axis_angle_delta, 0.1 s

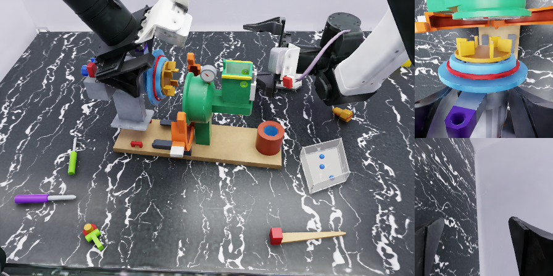R 495 -50 106, 14 99 1, 34 -6 94, 90. L 325 135 160, 13 -47 -87, -97 11 -21, 62. Camera -104 -8 483, 67 5 -74, 6 -100 -2

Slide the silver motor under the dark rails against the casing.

right position: 0.0 0.0 0.0; rotation: -0.54 0.47 -0.70 0.1; gripper: 9.0
left position: 0.0 -0.2 -1.0; rotation: -0.28 -0.78 0.55 2.2; gripper: 2.1
